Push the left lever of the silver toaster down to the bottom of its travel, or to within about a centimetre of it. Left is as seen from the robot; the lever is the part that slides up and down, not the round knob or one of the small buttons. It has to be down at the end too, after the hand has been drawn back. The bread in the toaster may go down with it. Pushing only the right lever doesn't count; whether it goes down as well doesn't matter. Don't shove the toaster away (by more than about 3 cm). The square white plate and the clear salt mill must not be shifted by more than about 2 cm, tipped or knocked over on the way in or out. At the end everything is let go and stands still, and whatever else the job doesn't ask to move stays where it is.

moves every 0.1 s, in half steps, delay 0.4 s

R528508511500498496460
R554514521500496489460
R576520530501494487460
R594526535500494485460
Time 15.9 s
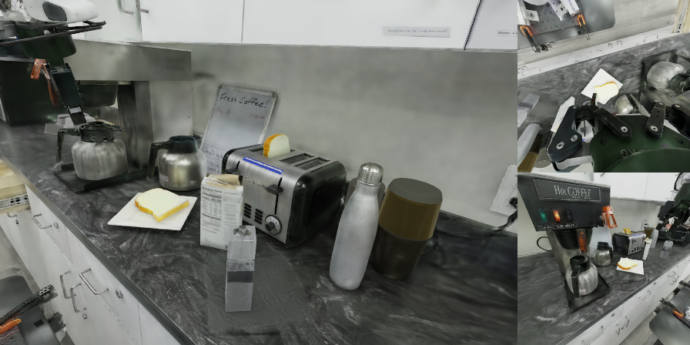C521 R411533386502596528438479576088e358467259

R602528536500492485460
R602526536497492486460
R601522537497492486460
R602520540497492486461
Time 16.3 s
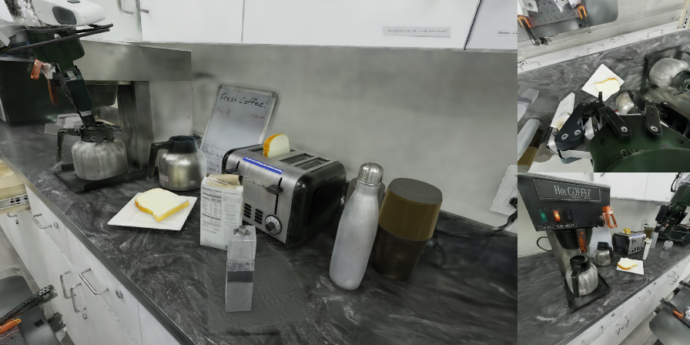C521 R417535389506596529436481574057e359464263

R600516541499492487470
R602518542499492487479
R604520543499492487488
R602518542498492489500
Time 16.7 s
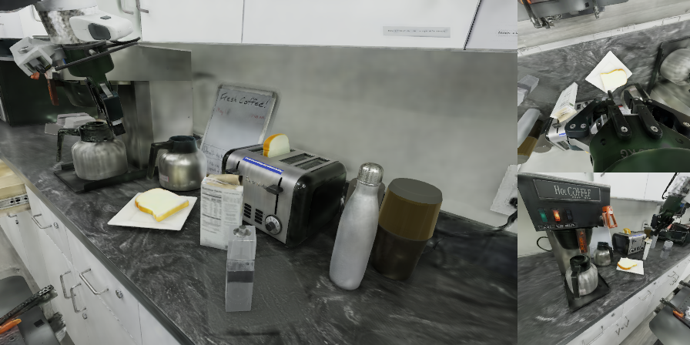C521 R430539393512595529433486573021e363458272

R604520541498492489500
R606522541498492489500
R604522541498494489500
R604524541498494489500
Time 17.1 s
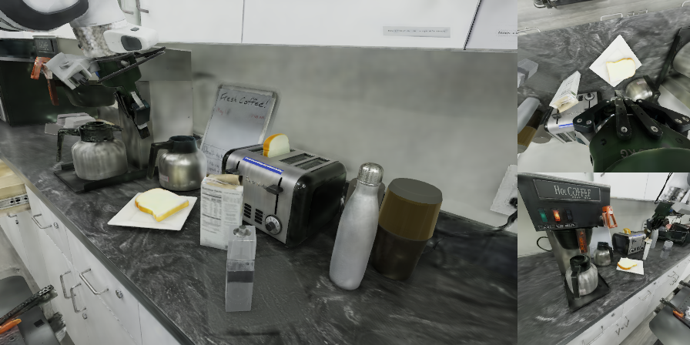C521 R443543398517594530430490571000e369454282

R606524541497494490500
R604522541499494491500
R607524540499494491500
R605526539499494491500
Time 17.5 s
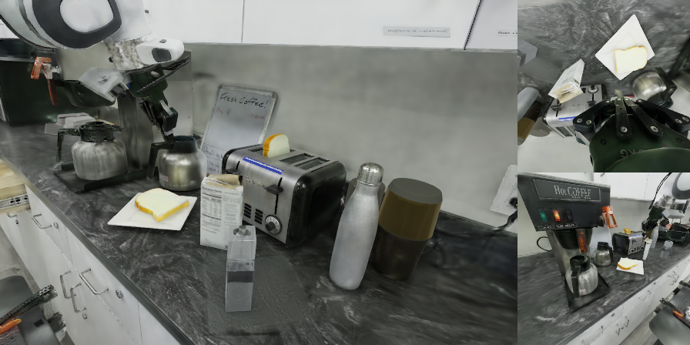C521 R455547403521593530428494570000e376450292

R599524537499494491500
R579518529498494493500
R570514525498496495500
R562512522500496496500
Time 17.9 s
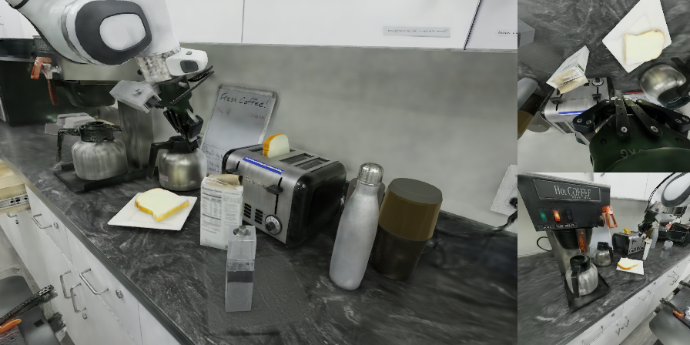C521 R468551408524592530427497569000e385449301

R557508518500496496500
R554508517500496496500
R549506513
R542504512
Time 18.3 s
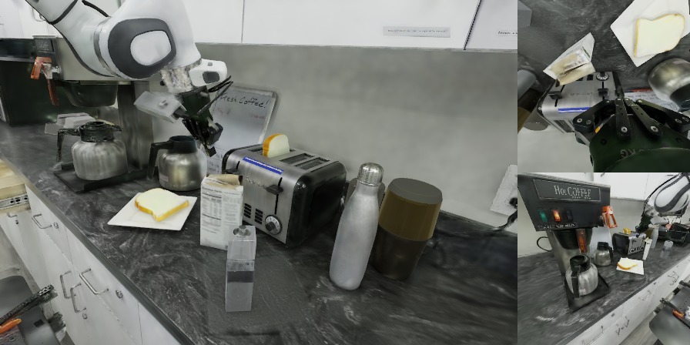C521 R476554411525592530427498568000e392449308

R539502509
R538500508500496496500
R538500508500496496500
R536500508500498496500
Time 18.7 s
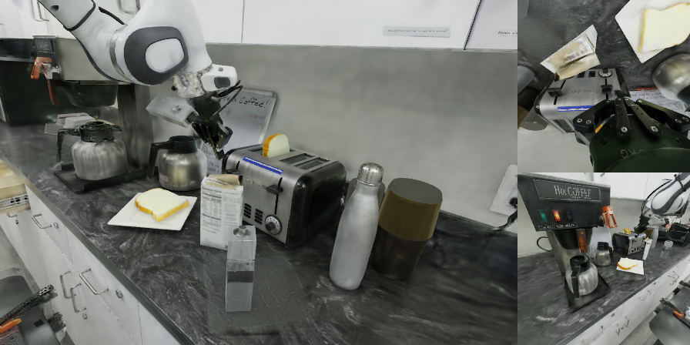C521 R481556413525592530426498568000e396450312

R530498505
R526498504
R523496502
R521494502
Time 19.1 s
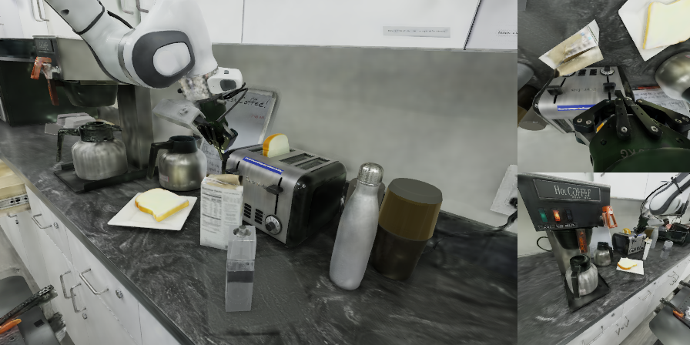C521 R484557413525592530426498567000e398450313

R519494501
R519492501
R515494500
R511496500
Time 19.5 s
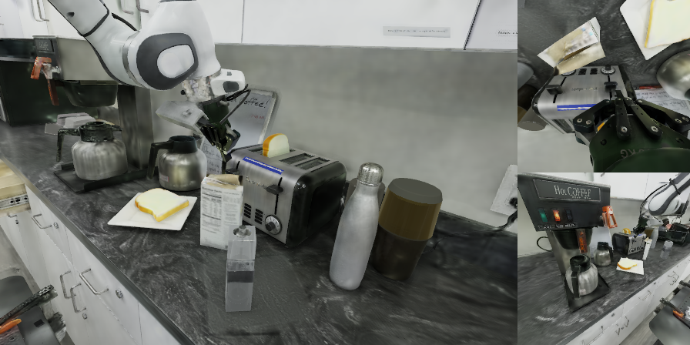C521 R485558414525592530426498568000e399451314

R506500502
hold
hold
hold
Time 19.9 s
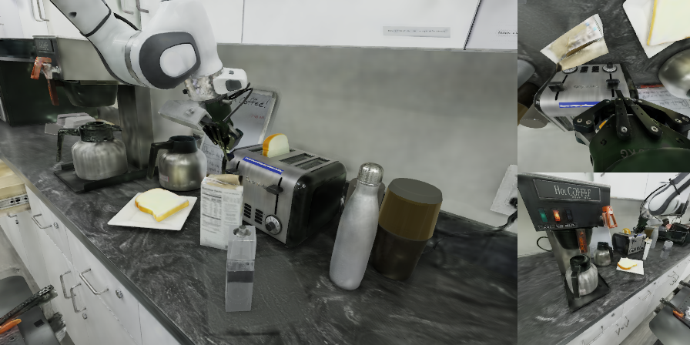C521 R487557414527592530426500567000e400451314

hold
hold
hold
R502518501500498500500
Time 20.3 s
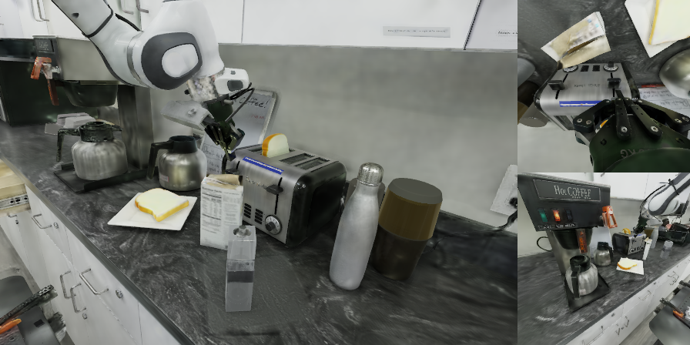C521 R487557414527592530426500567000e401451315

R506540500500496500500
R504564500
R503584497
R501588496
R500580496
R498568493
R497548492
R497540490
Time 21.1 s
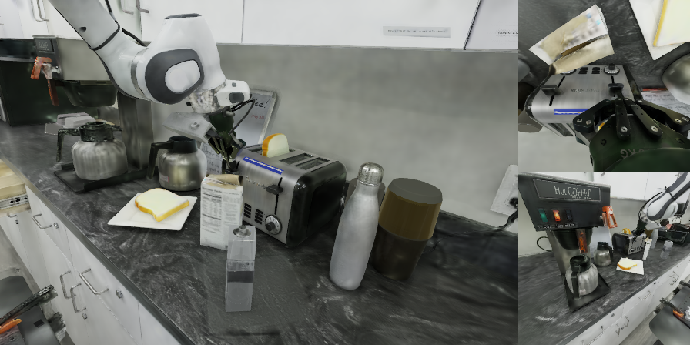C521 R488566415527591531424500565000e404453319

R495532490
R495536490
R495540490
R494546489
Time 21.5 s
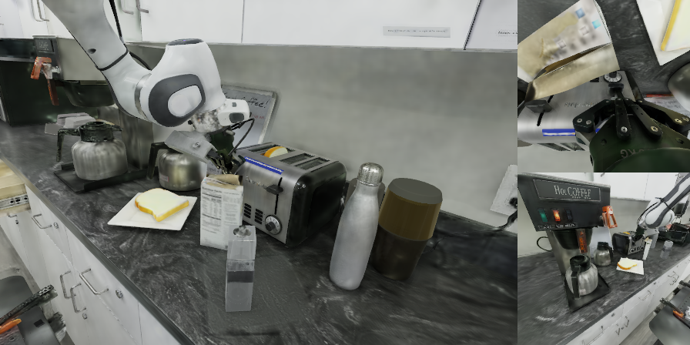C521 R489574415526591531424500565000e408454322

R494550489
R494556489
R494554489
R494552489
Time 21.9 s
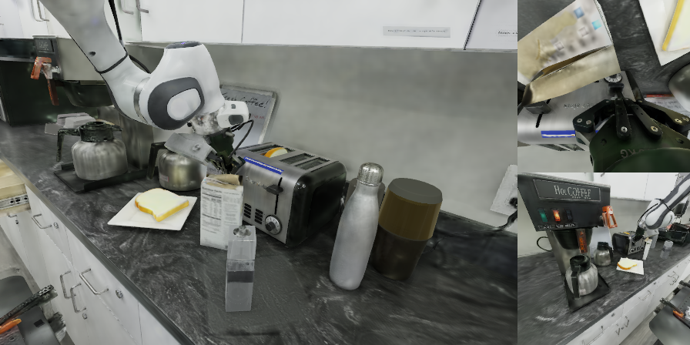C521 R489574415527591532424500565000e409455323

R494548489
R494542489
R495530492
R495520492
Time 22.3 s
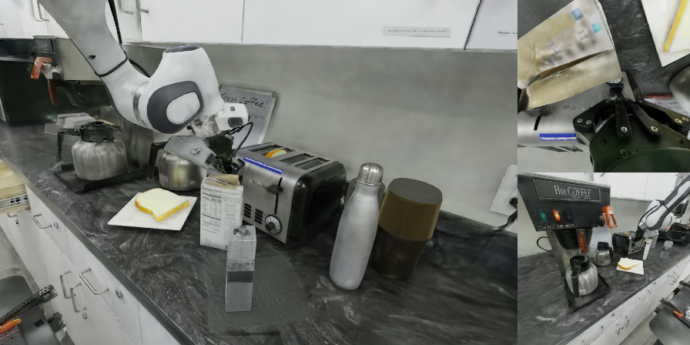C521 R489576415528591532424500565000e409455324

R493520491
R493520491
R493520491
R493520491
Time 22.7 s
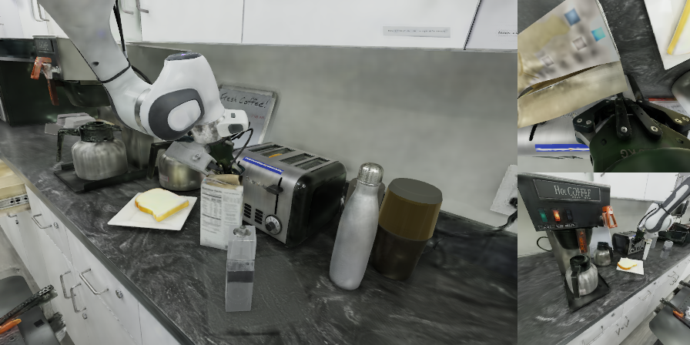C521 R489579415527591532424500565000e410456324

R493520491
R493520491
R493520491
R493520491
R493520491
R493472491
R491426490
R485378483499502504540
R481334478499502502540
R479356477500502500540
R455364450502500501540
R432384426501500503540
R425410422501500503540
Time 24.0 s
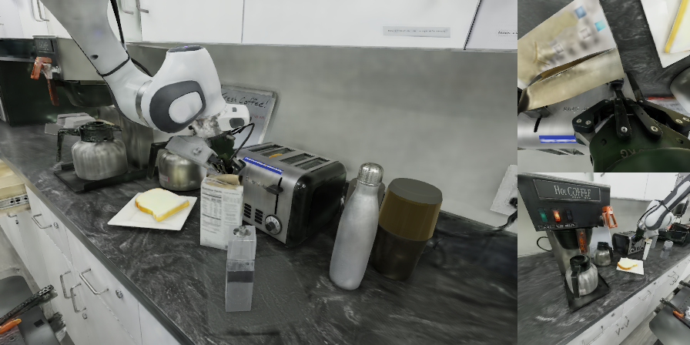C521 R489571415527592530424500565011e407454321

R428428425499500502540
R437446435499498502540
R448460445501498503533
R455468457501498503525
